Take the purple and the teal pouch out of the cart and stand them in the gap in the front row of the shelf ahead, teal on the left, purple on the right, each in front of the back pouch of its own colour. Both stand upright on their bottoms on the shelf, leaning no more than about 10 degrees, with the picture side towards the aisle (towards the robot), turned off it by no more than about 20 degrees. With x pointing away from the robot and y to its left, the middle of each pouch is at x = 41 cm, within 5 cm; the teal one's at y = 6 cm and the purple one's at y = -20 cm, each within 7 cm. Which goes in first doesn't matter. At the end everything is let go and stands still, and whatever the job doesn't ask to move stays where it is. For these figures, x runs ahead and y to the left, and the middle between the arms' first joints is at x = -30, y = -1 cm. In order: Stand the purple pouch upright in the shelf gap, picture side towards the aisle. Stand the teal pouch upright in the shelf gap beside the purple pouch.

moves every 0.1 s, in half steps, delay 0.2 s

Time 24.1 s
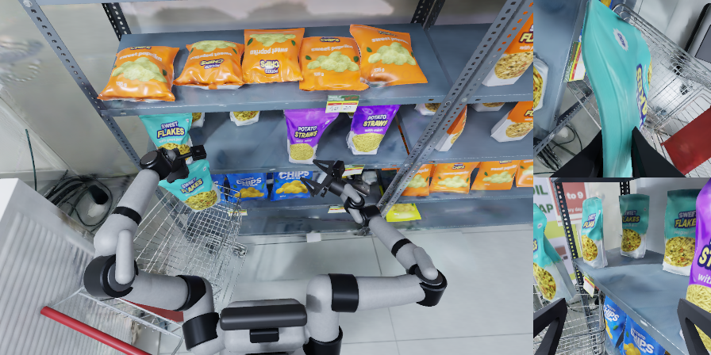C559 R533738398416494553553507585090e599709295 L433730390516597519536512407016e418670292

R429484443508482492500 L623462492498534500490
R429484443508482492500 L618460494500534500490e523500521
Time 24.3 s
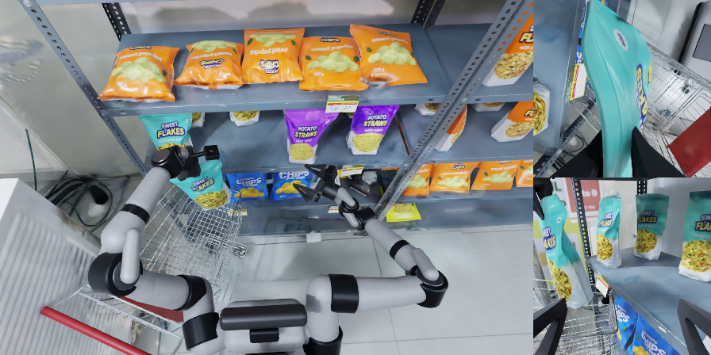C559 R525737392412494548548504588090e599708294 L444727389517597517525512404016e421669293

R438488451508484492500 L606464493500530500490e515506523
R446492457508486492500 L589472490498526498490
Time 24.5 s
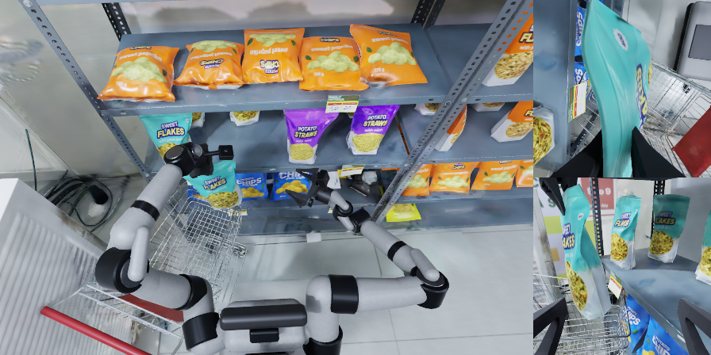C559 R518736386409495542542501591090e599707293 L455724389518597515515512402016e425668295

R459494470506490494500 L560480493498518498490
R471492477504492496500 L553482490498516498490
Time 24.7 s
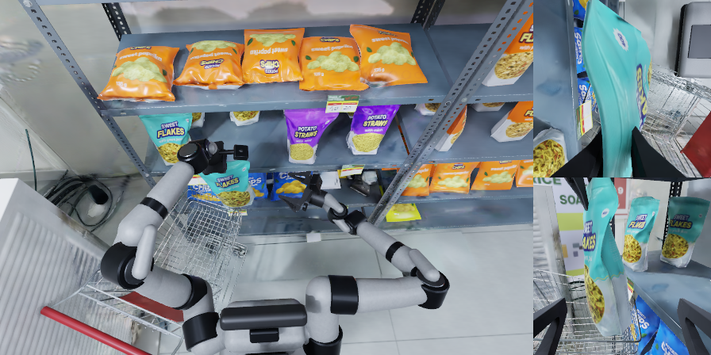C559 R512735382407496537537498593090e599706293 L465721389520597513505513401016e426668297

R484496489502494496500 L535484490500510498490
R492500496 L522484491500506498490e494508504
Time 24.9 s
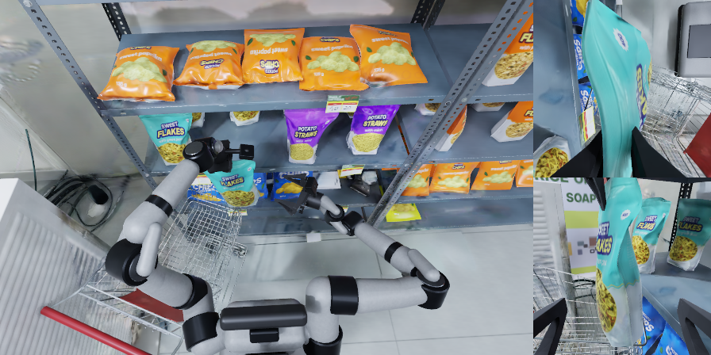C559 R509734379406496535535496594090e598706293 L469721389520597512501512401016e428668299

R496500500 L516486491e492508504
R496500500 L510486492
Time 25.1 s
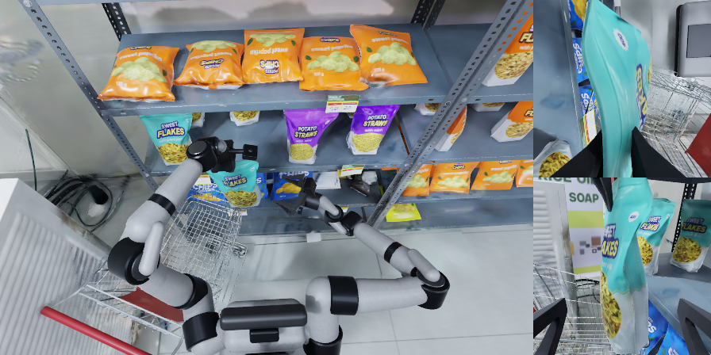C559 R508734378406496534534495594090e598706293 L471721389520597512499512401016e429668299

R496500498 L506486492
L508486492
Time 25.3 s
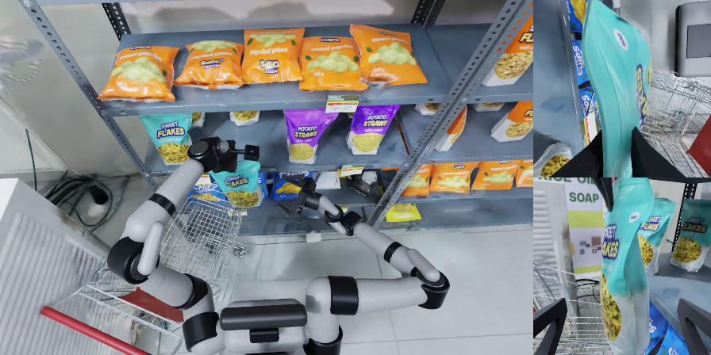C559 R508734378406496533534495594090e598706293 L472721389520597511498512401016e428669300

L508488494
L508490496
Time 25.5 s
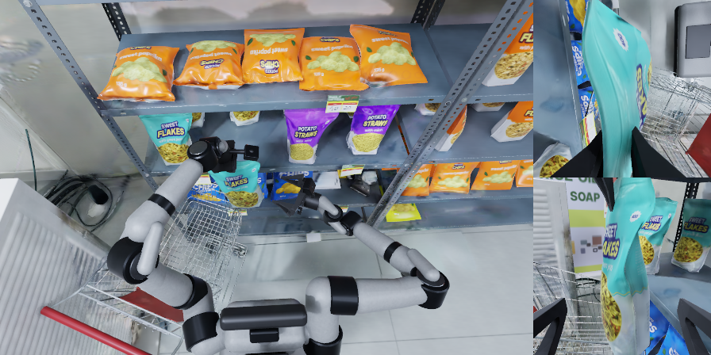C559 R508734378406497533533495594090e598706293 L472720389520597511498511401016e428669300

L504494498
hold
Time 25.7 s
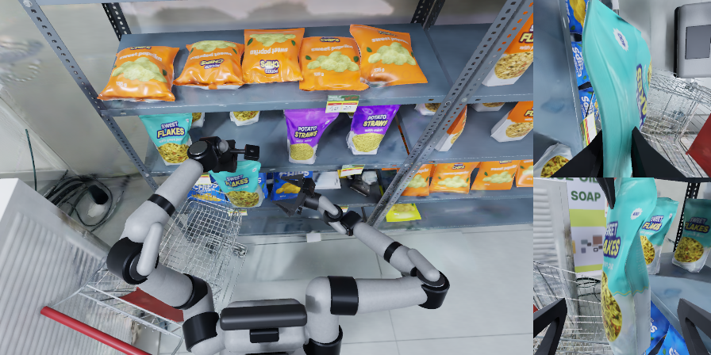C559 R508734377406497533533495594090e598706293 L472719388521597511497512401016e428669300

hold
hold
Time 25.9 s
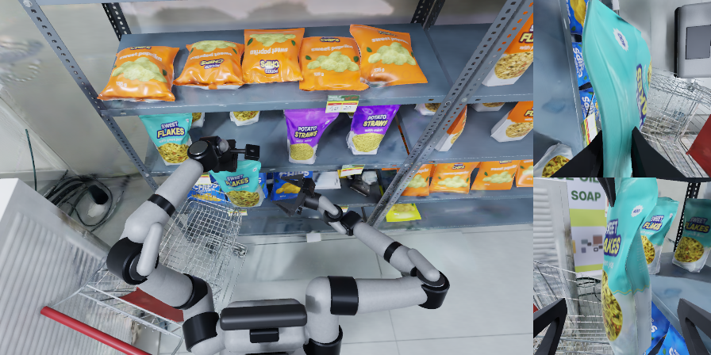C559 R508734377405497533533494594090e598706293 L472719388521597511497512401016e428669300

R471502513
R445504523502498502500
R431502529504498506500
R431500529504500506500
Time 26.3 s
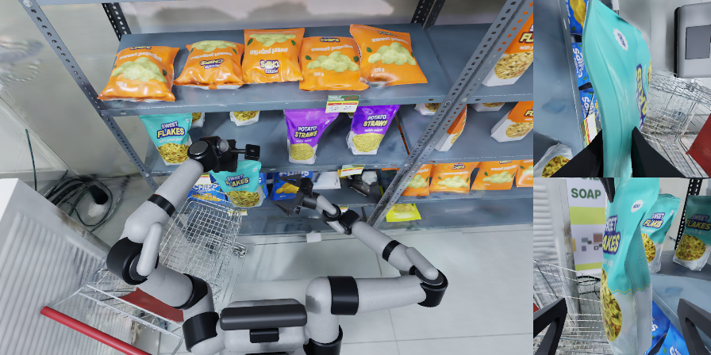C559 R504735379405498532532495595090e598708296 L473719388521597511497512401016e428669300

R431504527
R449500518
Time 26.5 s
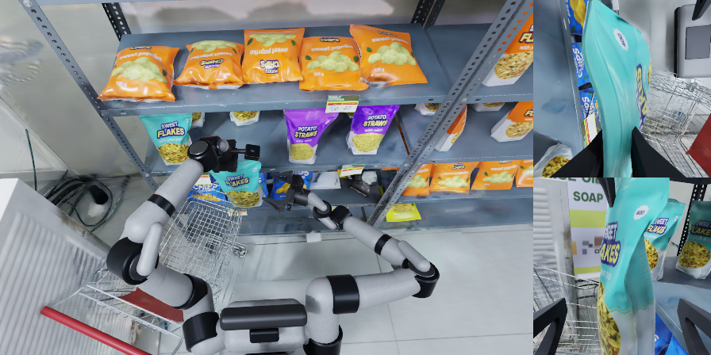C559 R497735382405496531531493595090e596712301 L473719388521597511497512401016e428669300

R457494516
R461496520
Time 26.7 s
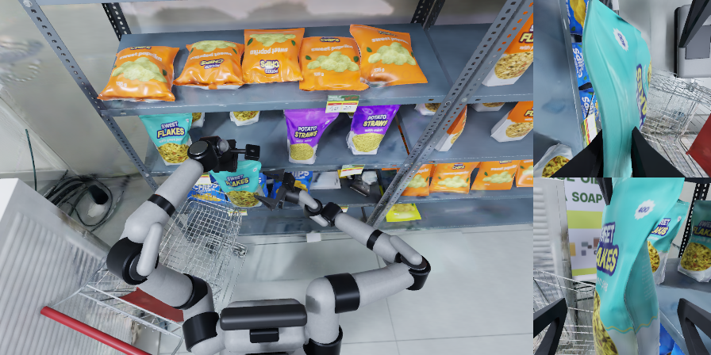C559 R491735383405495531531493595090e594715306 L473719388521597511497512401016e428669300

R461494518
R463490510
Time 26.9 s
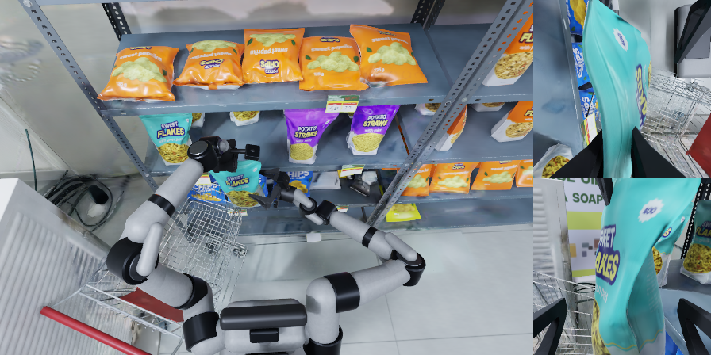C559 R487736385405495531531494595090e592717309 L473719388521597511497512401016e428669300

R475492513
R481494511
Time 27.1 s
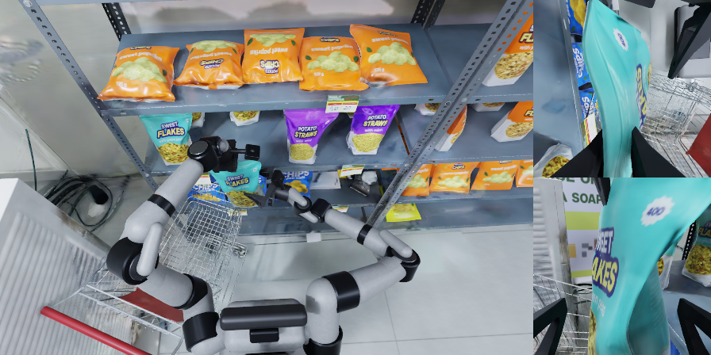C559 R483736386405495531531494595090e590719312 L473719388521597511497512401016e428669300

R485494511
R488494509
